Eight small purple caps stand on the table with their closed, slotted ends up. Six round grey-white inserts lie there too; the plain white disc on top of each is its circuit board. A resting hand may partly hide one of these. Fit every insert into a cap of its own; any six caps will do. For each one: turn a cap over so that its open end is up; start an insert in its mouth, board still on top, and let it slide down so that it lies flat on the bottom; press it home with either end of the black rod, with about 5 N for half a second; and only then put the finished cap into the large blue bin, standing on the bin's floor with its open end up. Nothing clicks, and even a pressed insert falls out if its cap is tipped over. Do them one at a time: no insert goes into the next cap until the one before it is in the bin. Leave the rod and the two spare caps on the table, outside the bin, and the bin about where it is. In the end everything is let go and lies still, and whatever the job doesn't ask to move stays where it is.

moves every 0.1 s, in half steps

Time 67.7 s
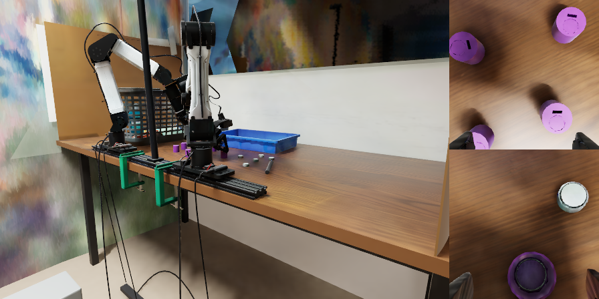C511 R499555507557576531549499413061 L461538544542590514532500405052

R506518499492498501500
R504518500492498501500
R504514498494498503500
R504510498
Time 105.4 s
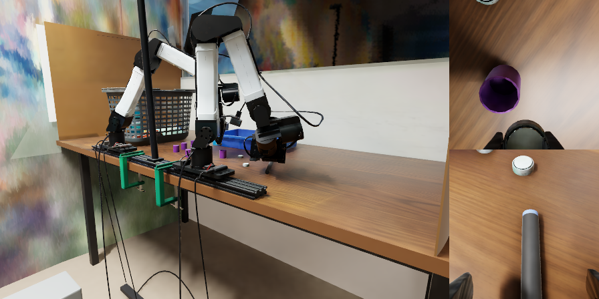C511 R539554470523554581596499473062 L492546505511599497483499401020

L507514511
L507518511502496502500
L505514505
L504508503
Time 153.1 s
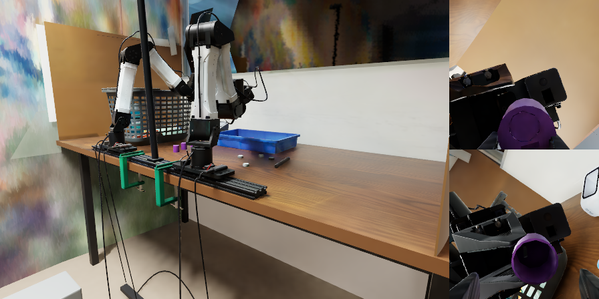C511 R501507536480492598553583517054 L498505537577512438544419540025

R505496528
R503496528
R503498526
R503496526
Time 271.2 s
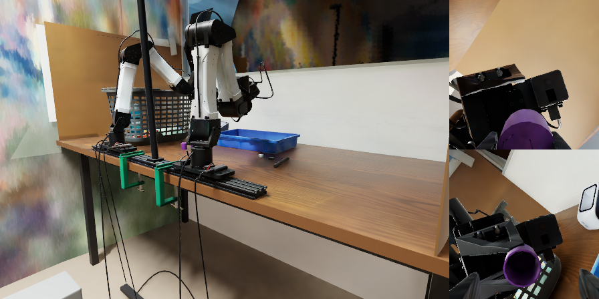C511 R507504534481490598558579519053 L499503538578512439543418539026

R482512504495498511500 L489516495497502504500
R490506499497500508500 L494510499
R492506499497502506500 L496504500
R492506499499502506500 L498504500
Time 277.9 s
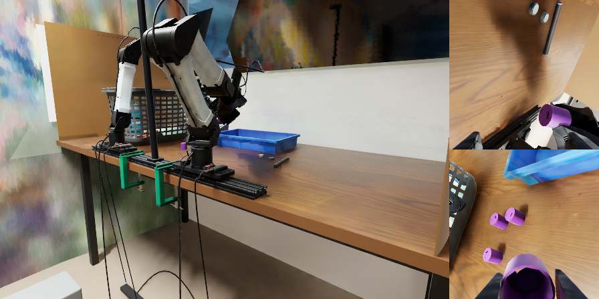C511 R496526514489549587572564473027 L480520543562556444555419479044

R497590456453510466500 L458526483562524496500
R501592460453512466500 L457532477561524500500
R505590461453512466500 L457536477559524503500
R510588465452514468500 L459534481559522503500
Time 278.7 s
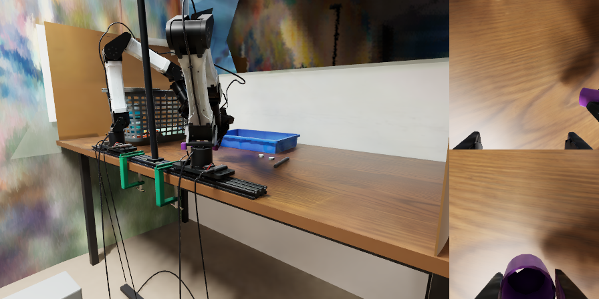C511 R492549503507584554584525451027 L469530539550581469548445432044

R522532495466514472500 L475518497557520505500
R520530496469514476500 L480516500557518505500
R518526496471514477500 L480514502557518503500
R516522496480512482500 L480512504555518503500
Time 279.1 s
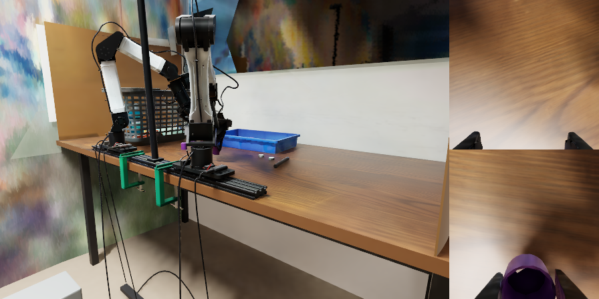C511 R493554502517591537584506446027 L466532538545588487541466415044

R516520498488510485500 L478512505555516505500
R514520496493508489500 L481510506553516505500
R510522497495506491500 L481510506553516505500
R508522499497506494500 L485504510539510503500
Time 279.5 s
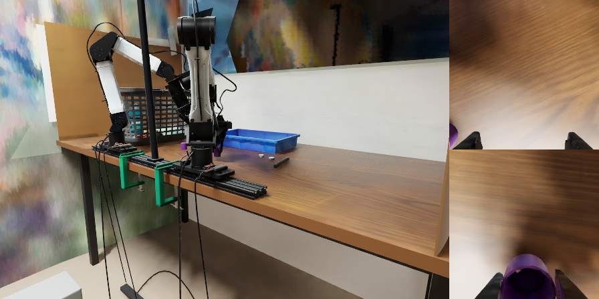C511 R494556502522592533583500444027 L464534538542591506532491406044

R508524497497506494500 L489500509526506501500
R507524491495504495500 L493498509516502498500
R507522489495504495500 L494498501510504497500
R506520485493504495500 L496498499506504497500
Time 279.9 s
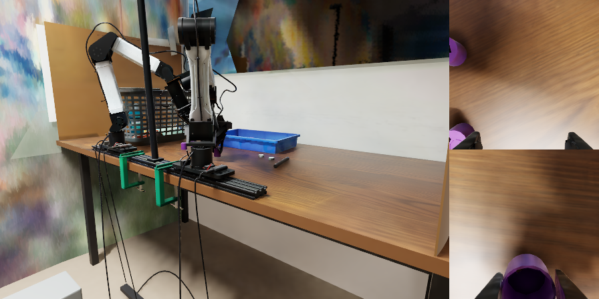C511 R494556503522591535583501444027 L463535539541590512532498405044

R506520483493504495500 L498498496506504497500
R506522483493504495500 L498498496
R506520483493504495500
R506518483493504495500
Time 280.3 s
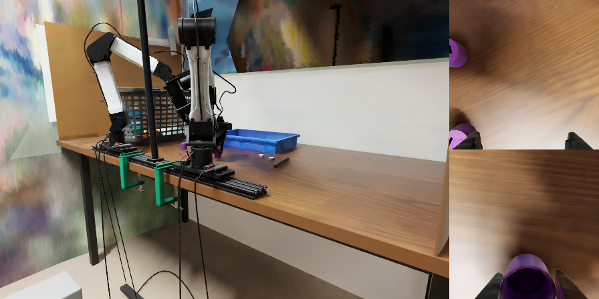C511 R494557503524591533582499443027 L463534539542590514531500405044

R504512487496502497500
R503508494
R502504498
hold
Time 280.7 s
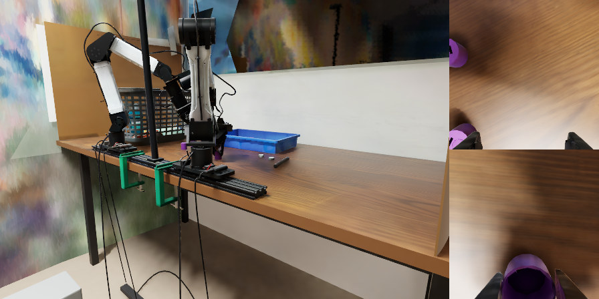C511 R495558501525592532582498442027 L463534539542590514530500405044

hold
R500500500500500500528
R500500498500500500528
R500500500500500500515
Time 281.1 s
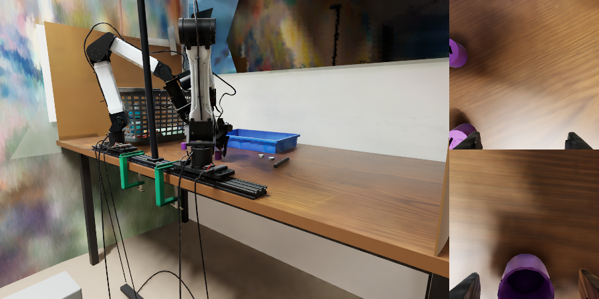C511 R495559501525592531582497442053 L463534539542590514530500405044

hold
R500470514506500501500 L516502498
R499444526512500500500 L532504498
R498434534514500500500 L534504498
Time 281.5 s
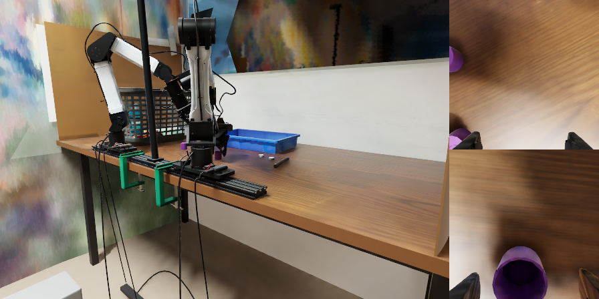C511 R495557501525592531582497442053 L464535538542590513529500404044

R507412541516500502500 L554504499
R514402532512500500500 L580496498
R513418527512500500500 L570492499
R532438518512498500500 L570496497498496498500
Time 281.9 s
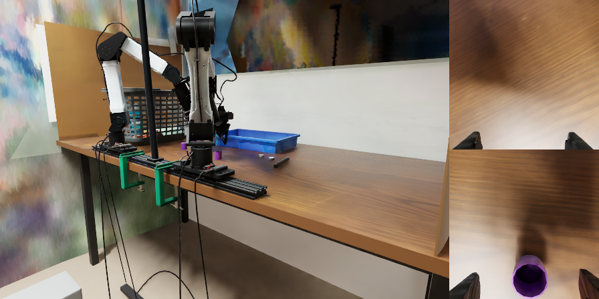C511 R496546504526590534581499441053 L472537537541590513528501404044

R554458497508496499500 L580496494
R569468487508494497500 L595500488500498498500
R570478481508490497500 L595504484
R567494473508486497500 L595504482500498498500
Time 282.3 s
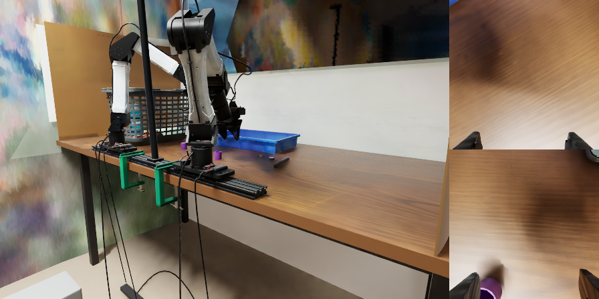C511 R509543501530588536578499438053 L484538534541590512526501403044

R565506470507484495500 L596504482
R563506472509482493500 L594504478500498498500
R561506472509482493500 L592506474
R561506472509480493500 L587510471498498500500
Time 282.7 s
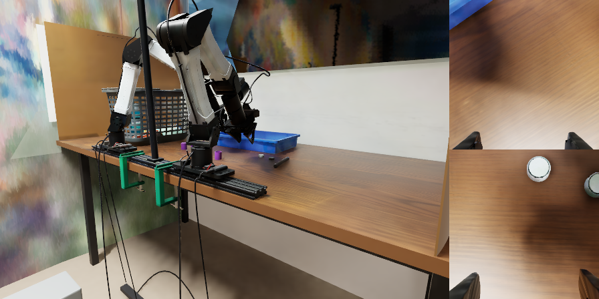C511 R523545495534585540578498437053 L499539529543590511524501403044

R561506474511480493500 L585512469
R560504478515478490500 L583514467498498502500
R556504481517478490500 L582516466
R554506483515478492500 L582516466500498502500
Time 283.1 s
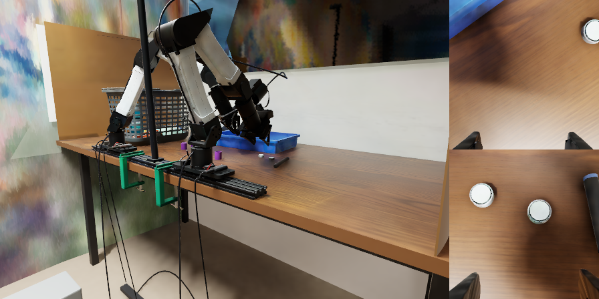C511 R535545491539580546578497438053 L510540524543590510523500403044

R555506485517478492500 L582518466500498502500
R549506488519478492500 L579520468498498500500
R539508491519478492500 L573524471498498500500
R528510495519478492500 L562526476
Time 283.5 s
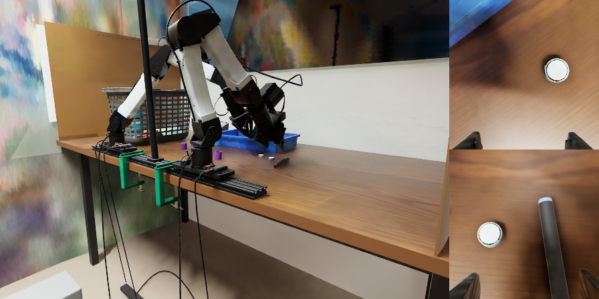C511 R548547487543572555580497440053 L523542517543590509520500402044

R524510497519480492500 L554528479500498502500
R516510498519482494500 L542530485500498502500
R510510501519482494500 L537530487500500504500
R504510501518484496500 L527532491
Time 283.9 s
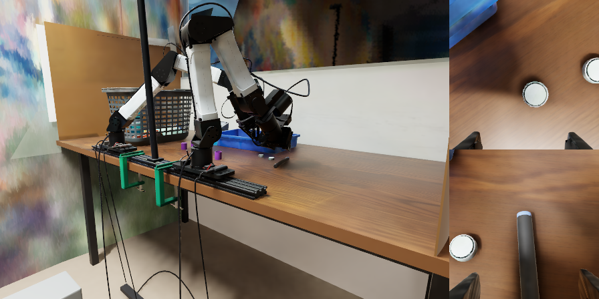C511 R553549485545564562582497443053 L529544513543590508519500402044

R500510504518486496500 L525532493
R499508504516486496500 L520532496
R496510502514488498500 L518530496498500502500
R494510503512490499500 L514532498
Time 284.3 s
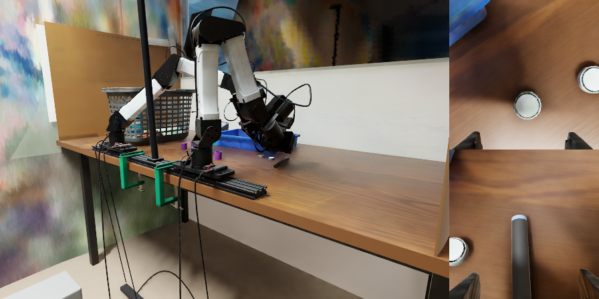C511 R555551485546559567584497445053 L531547512543590508519500402044

R492510503510490499500 L514532498
R492512503508492501500 L514534498
R492512501506492501500 L514534498
R492506501506492501500 L512530499
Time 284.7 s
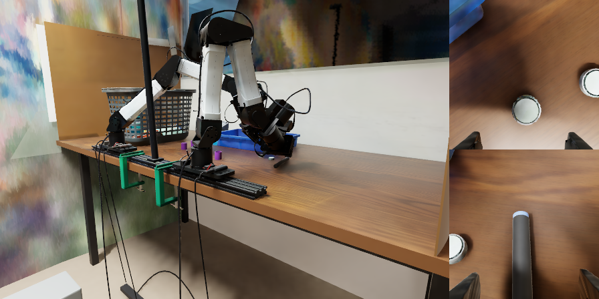C511 R555553486545557569584498446053 L532548512543590508519500402044

R494500501504494500500 L508528499
R494496503504494500500 L506528499
R496496502504494500500 L506528499
R496496502504494500500 L506522499
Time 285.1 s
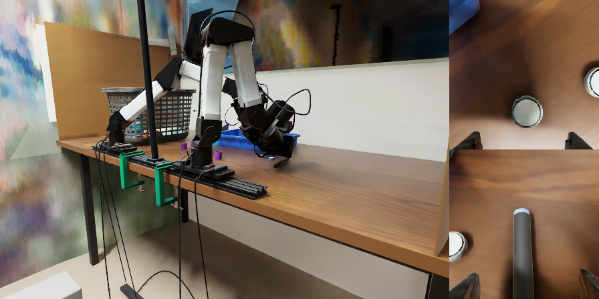C511 R555554486545556569585499447053 L532552512541591508519501402044

R496496502504494500500 L508506499
R496496502504494500500 L508494499
R498496500 L506490499
hold
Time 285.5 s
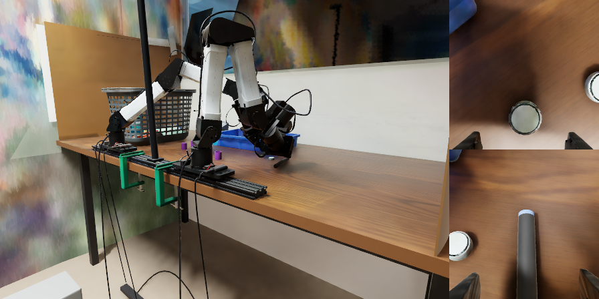C511 R554553486543555571586500449053 L533552512542591508519500402044

hold
hold
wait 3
L502506502
L506516501
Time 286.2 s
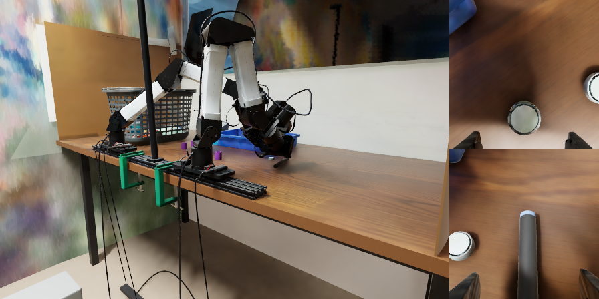C511 R554553486543555572586500449053 L533552512542591508519500402044

L508522503
L506528503
L502530504
L500528502500500504500
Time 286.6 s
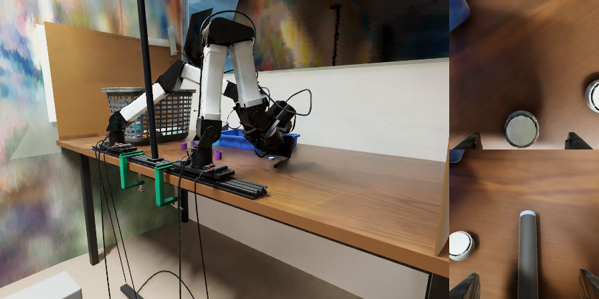C511 R554553486543555572586500449053 L534554512542590508519500402044

L498524502
L500522504
L499522504
L499522504
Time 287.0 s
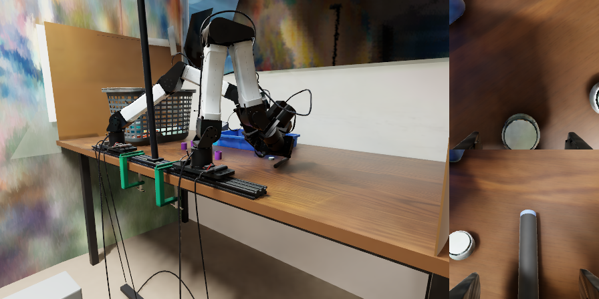C511 R554553486543555572586500449053 L535556512542590508519500402044

L498522502
L494528503
L492528503
L490528503503500506500
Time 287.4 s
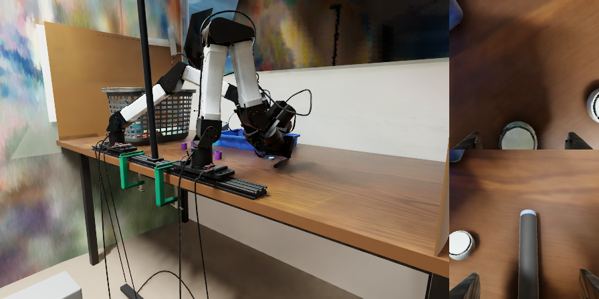C511 R554553486542555572586500449053 L536557512543590508519499402044

L488526503503500508500
L491526505501500506500
L490524503
L490520503
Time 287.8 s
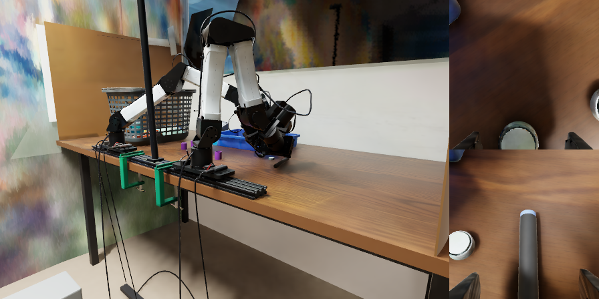C511 R554553486543555572586500449053 L536558512543590508519500402044

L490520503
L490520503
L490520501
L492516501
L494510501500500504495
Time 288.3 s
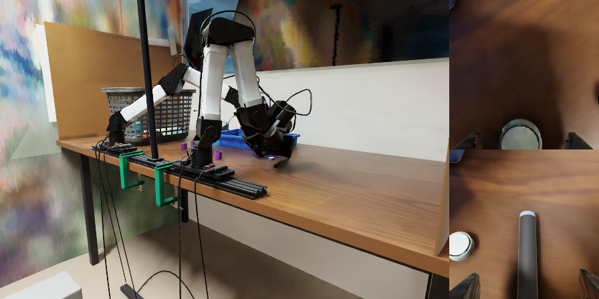C511 R554553486543555572586500449053 L535560512541591508519500402044

L498504500500500502495
L500500500500500500490
L500496500500500500490
L500496500500500500490
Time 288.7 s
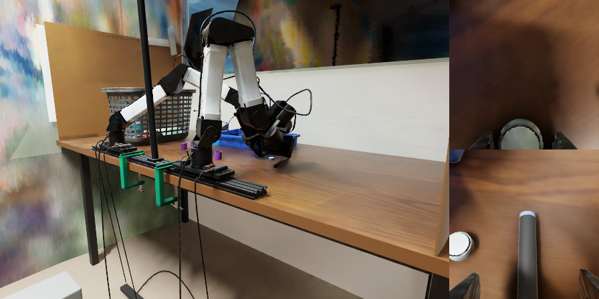C511 R554553486543555572586500449053 L534561512541591508519500402030

L500496500500500500490
L510460499501500496490
L518422498501500490490
L518392498499500488491
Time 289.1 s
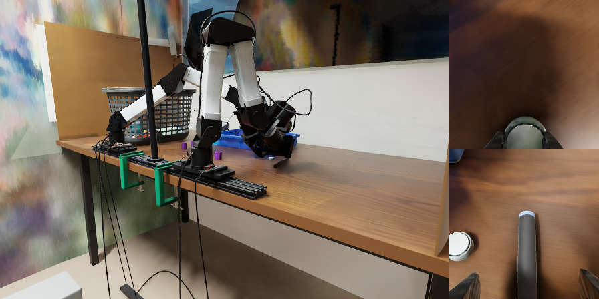C511 R554553486543555572586500449053 L533559512538592508519501402020

L514370498498502484492
L485374496499506488495
L463376493499510490495
L449382492499510492505
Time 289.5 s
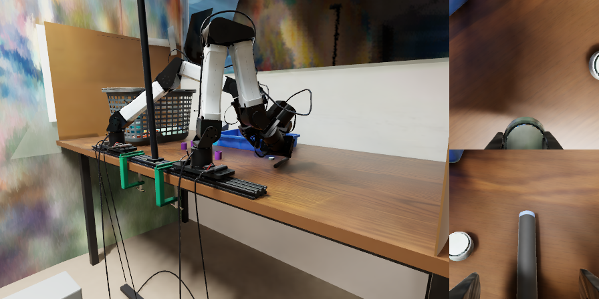C511 R554553486543555572586500449053 L529552512536593508518501402020

L435408494498514500500
L424436491499518506500
L422452490499520508500
L422456490499522508500
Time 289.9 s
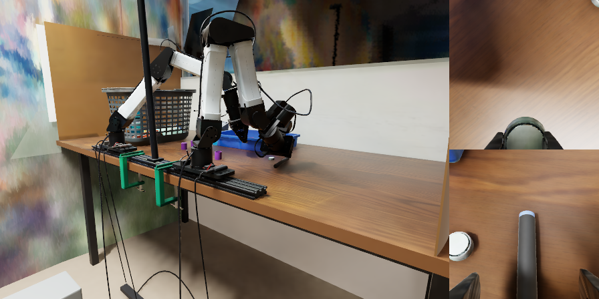C511 R554553486543555572586500449053 L515546512528596505510502401020

L422456488497522508500
L424456487497524508500
L422458486497524506500
L420460486497524506500
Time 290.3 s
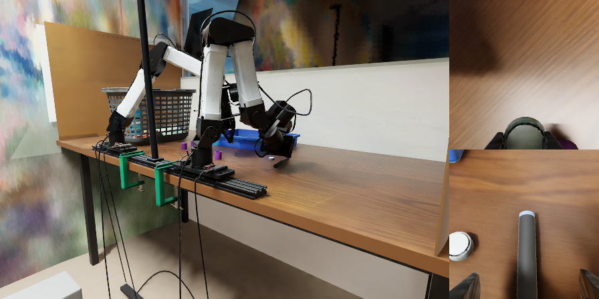C511 R554553486543555572586500449053 L501546512518598502500502400020

L426460485497522504500
L442460485496520502500
L452462484498518500500
L466464484498516498500
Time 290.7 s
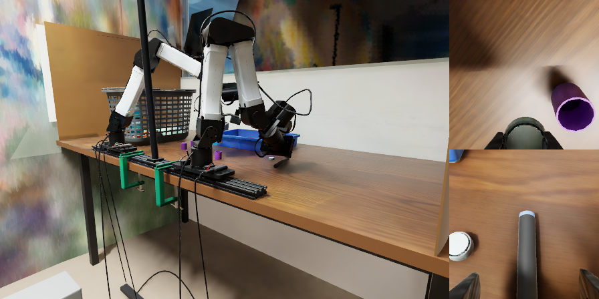C511 R554553486543555572586500449053 L491545511512599500492500400020

L476464485498514496500
L490476481497512494500
L497486478498510496500
L499492476500508496500
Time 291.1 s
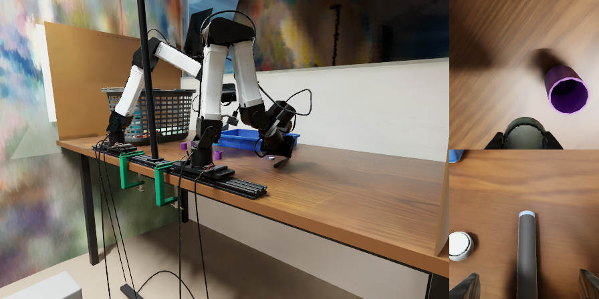C511 R554553486543555572586500449053 L489546510509600499488500401020

L503492479500508496500
L504498481500506496500
L504502483500506498500
L504508483
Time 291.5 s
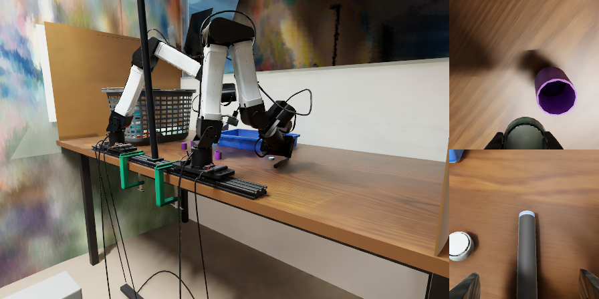C511 R554553486543555572586500449053 L489546508510599498487500401020

L502512484
L504514483500506500500
L502510486
L501506490
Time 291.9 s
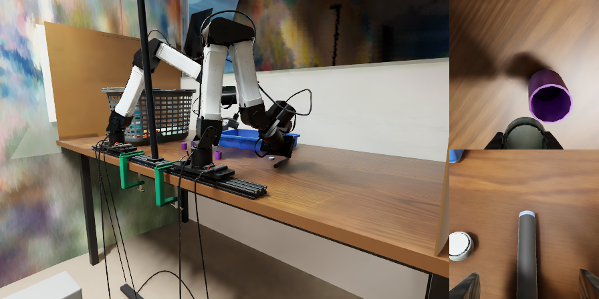C511 R554553486543555572586500449053 L489548507509600499485500401020

L503500492
L503498492
L503498492
L503498492
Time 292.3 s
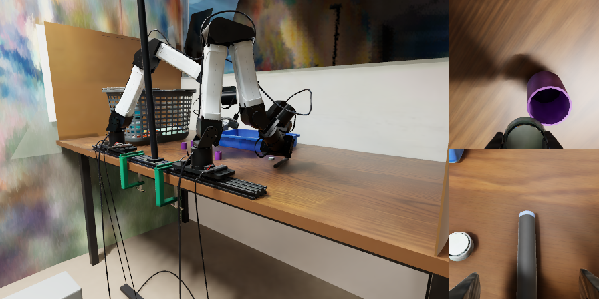C511 R554553486543555572586500449053 L489548507509600498485500401020

L501498492
L500498496
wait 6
L502496500
hold
hold
R498510502 L503502494
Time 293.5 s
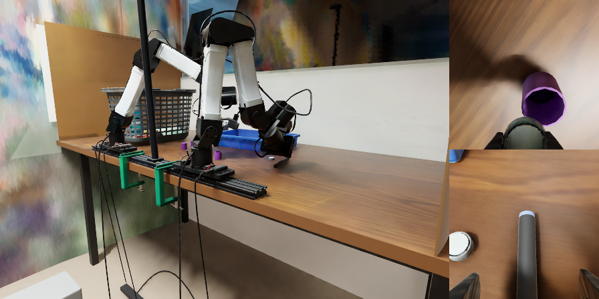C511 R554553486543555572586499449053 L489549506509600498484500401020

R496522502 L502506488500502500500
R494528503499500504500 L504510483
R488534500497500508500 L502516484500504500500
R490528499497500508500 L505518489
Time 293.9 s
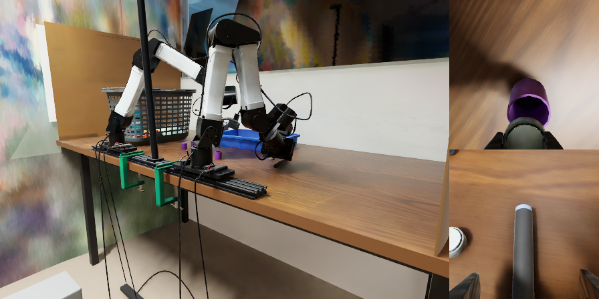C511 R555556486543555571586499449053 L490548504511599498482500402020

R492526501499500508500 L501522496
R492522503 L498524500
R496520502 L496522500501500506500
R496514502 L496520500501500506500
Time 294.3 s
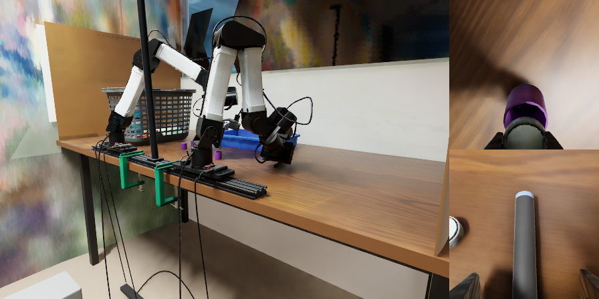C511 R554559485542557571586501449053 L491549503512599498481500402020

R494512503 L496518500
R494506503 L498518500
R494506503 L498516500
R494506503 L500514500
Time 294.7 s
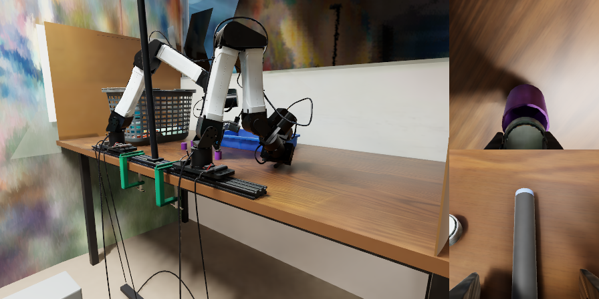C511 R554560485542557571586501449053 L490551503510599498481500402020

R494506503 L504510500
R494508501499500504495 L506512499500500500500
R494506501499500504495 L508512499
R496504500500500502490 L508512499
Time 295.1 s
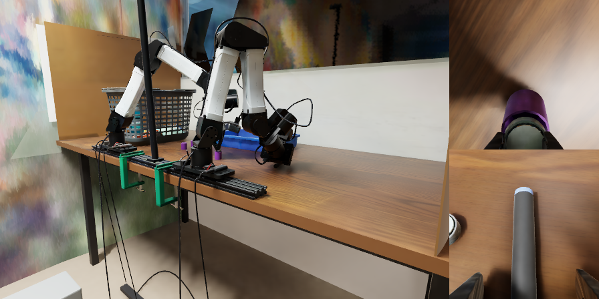C511 R554560485542557571586501448048 L491552503511599498481500402020

R496504502500500502490 L504516500
R494504503498500502490 L504514500
R494504501498500502490 L502510500
R496504500498500502490 L502508500
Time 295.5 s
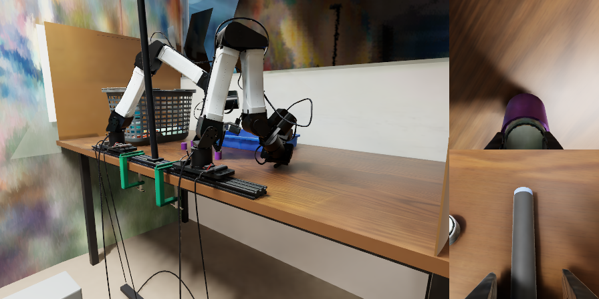C511 R555560486542557571585501448034 L491553503511599498481500402020

R496504500500498502490 L502508500
R496502500500498502490 L502506500
R494502501500498502490 L502506500
R496502500500500502490 L502504500
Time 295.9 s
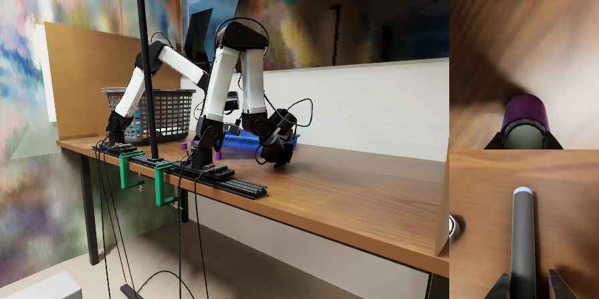C511 R555560486542557570585501448018 L491553503510599498481500402020

R496502500500498500490
R496502500500500500492
R496502500500500500494
R496502500500500502495
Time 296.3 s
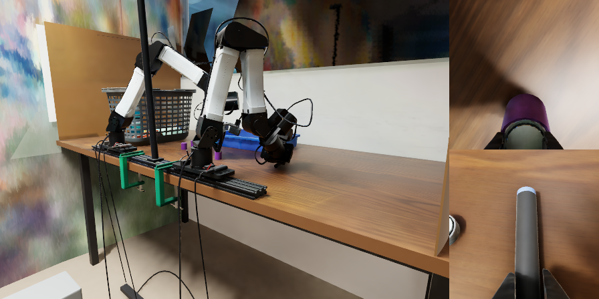C511 R555560486542557570585501448014 L491553503510599498481500402020

R496502500500500502495
R496502500500500500505
R496502500
R496502499
